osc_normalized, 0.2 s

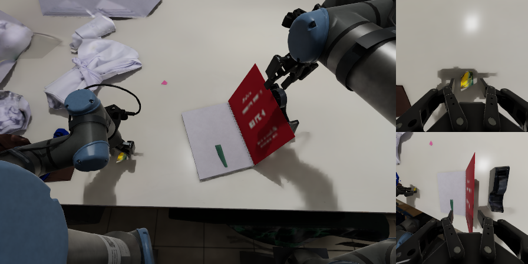R 497 -214 266, -9 30 -95, 26 -91 -32, 59. L 373 297 20, -3 0 -100, -10 -99 0, 60. Camera 87 4 744, 47 1 -88, 2 -100 0

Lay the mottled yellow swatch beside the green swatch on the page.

[0.000, 0.000, 0.000, 0.000, 0.000, 0.000, -0.35, 0.000, 0.002, -0.009, -0.001, -0.049, -0.013, -0.37]
